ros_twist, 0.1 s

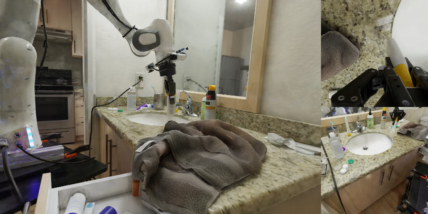R 374 466 118, 12 14 -98, -70 72 1, 22. Camera 813 -241 205, -57 81 -14, 81 58 4

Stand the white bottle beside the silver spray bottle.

twist: {linear: {x: 0.103, y: 0.106, z: 0.000}, angular: {x: -0.02, y: 0.01, z: 0.34}}
gripper: {position: 0.000}
